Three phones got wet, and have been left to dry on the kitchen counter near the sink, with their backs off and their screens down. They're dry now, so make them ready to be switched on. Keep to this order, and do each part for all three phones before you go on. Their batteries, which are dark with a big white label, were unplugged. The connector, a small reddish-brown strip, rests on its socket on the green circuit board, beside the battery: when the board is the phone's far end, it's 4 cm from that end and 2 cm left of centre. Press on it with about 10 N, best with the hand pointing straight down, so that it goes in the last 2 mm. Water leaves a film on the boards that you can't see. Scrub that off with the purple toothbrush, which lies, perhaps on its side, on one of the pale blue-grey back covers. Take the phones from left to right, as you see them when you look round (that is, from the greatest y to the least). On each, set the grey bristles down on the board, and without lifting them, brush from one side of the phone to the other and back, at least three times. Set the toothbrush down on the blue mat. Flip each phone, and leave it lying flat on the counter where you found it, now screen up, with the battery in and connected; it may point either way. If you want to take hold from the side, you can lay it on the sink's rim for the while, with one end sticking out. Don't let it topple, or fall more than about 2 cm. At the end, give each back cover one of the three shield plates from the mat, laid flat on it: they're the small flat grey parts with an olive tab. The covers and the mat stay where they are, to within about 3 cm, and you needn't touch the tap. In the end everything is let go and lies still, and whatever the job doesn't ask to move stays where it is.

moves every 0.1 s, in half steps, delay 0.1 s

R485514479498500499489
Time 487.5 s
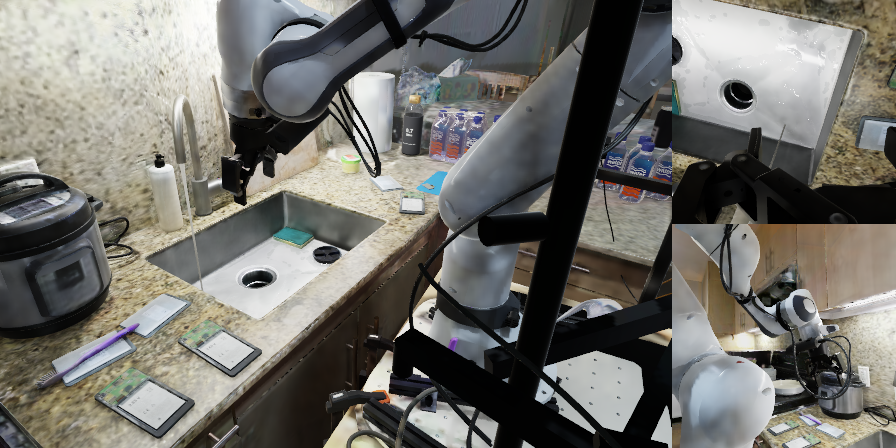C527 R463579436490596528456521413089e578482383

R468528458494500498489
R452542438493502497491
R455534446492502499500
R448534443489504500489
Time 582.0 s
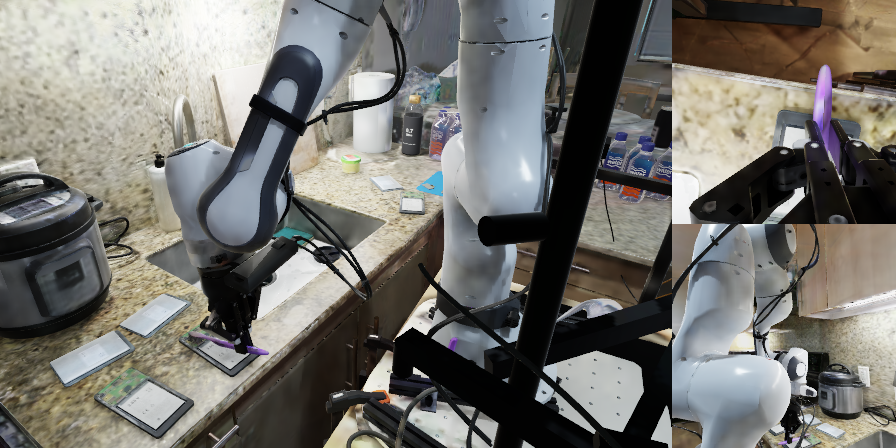C527 R460633393515598490457497410012e529482401

R485518500509544499490
R485518500512572497490
R487518501512570497490
R487518501510560496490
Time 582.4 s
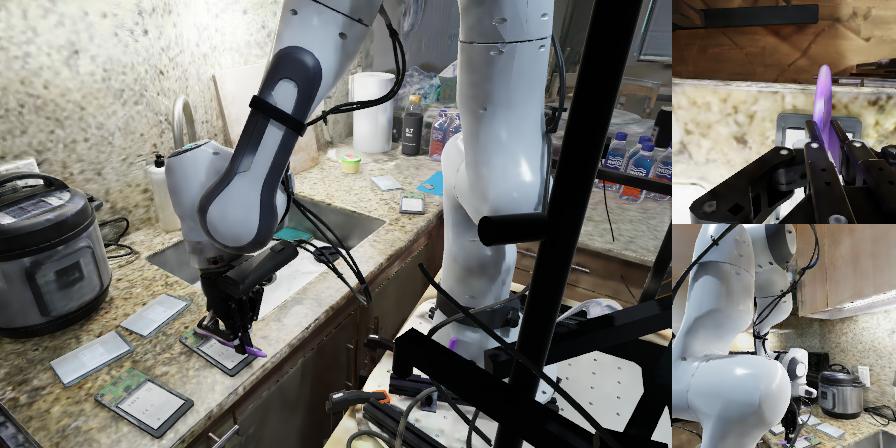C527 R460634393514598490442500418012e529482401

R487496501507534499490
R487472501504514502490
R486450498
R488428497
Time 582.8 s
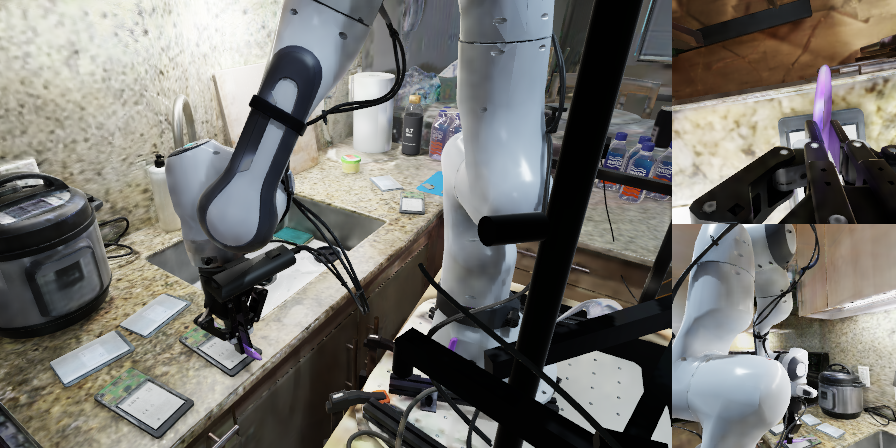C527 R460633394514598490429503429012e530481401

R490440498
R493458501
R494480504
R498496506
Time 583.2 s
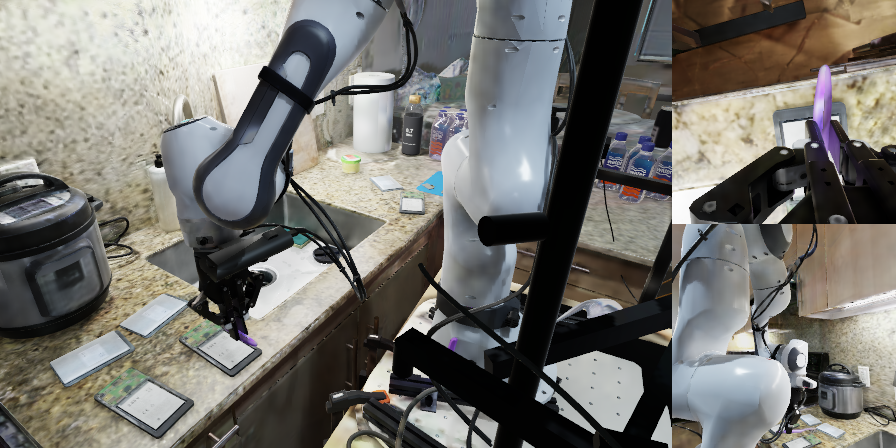C527 R459625393513599489429501429012e536479401

R498504506505502498490
R498504506505502498490
R497504503
R497504503
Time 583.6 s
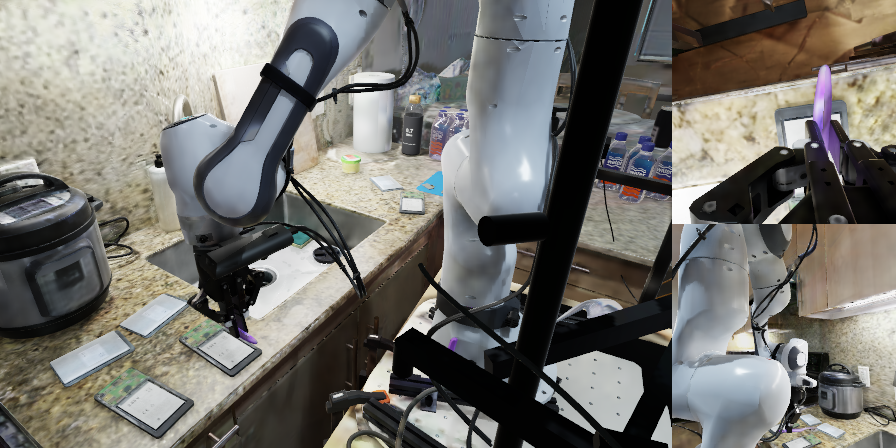C527 R459624393513599490429502430012e537479401

R496504500
R496504500
R496502500
R496502500
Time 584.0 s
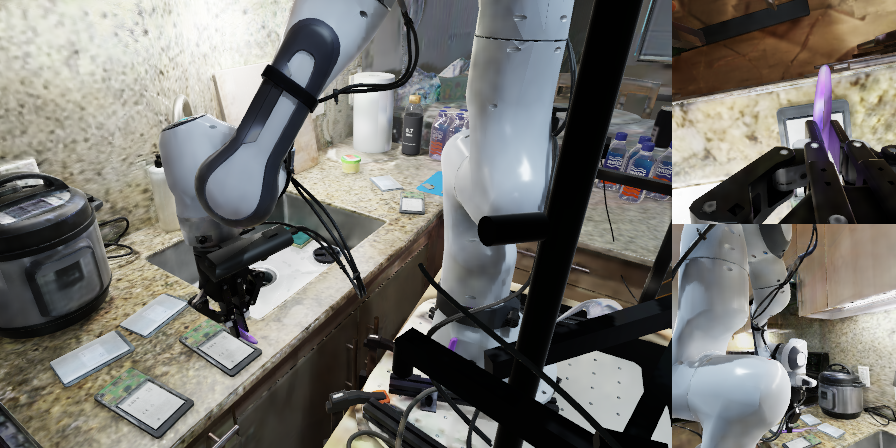C527 R459624394513599491429503430012e537479401

R494502499
R496500498
R496500498
hold
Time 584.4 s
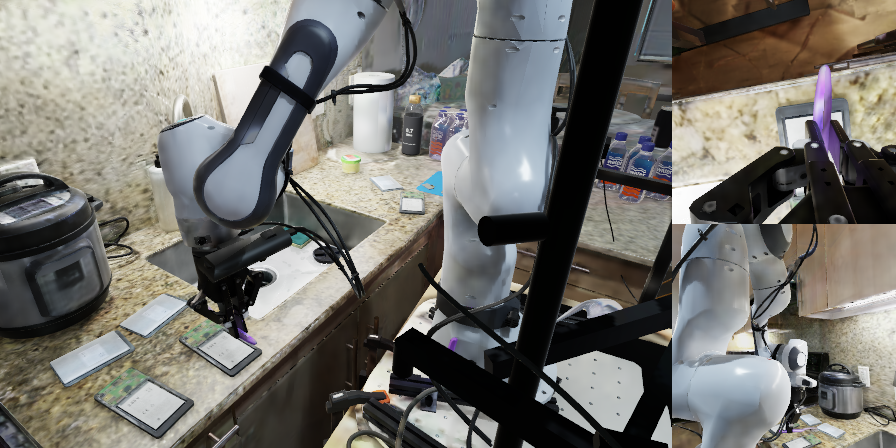C527 R458624394513599491429503430012e536479401

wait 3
R499500506e500500500
R492498523500504500490e496502505
R483498551501510498490e487504510
R472496586499516497490e480506517
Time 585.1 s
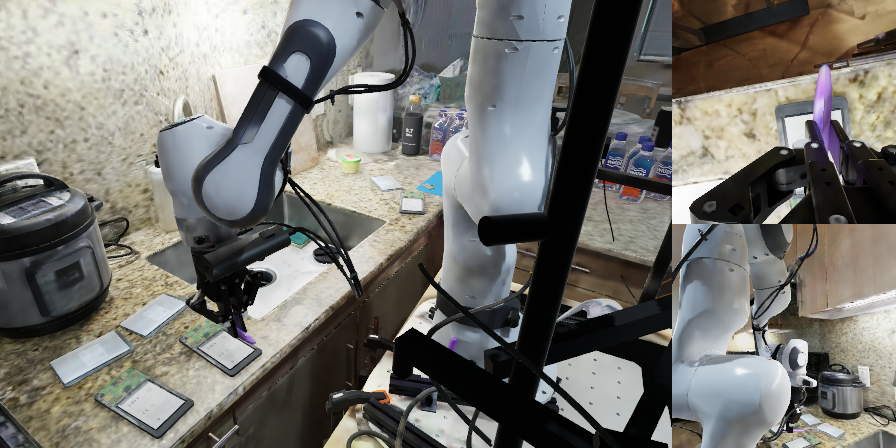C527 R458624395513599491428503431012e536480401

R466496622499522497490e469510526
R463498658498528495490e460512537
R468498693496530494490e455516550
R480500722496534494490e454520563
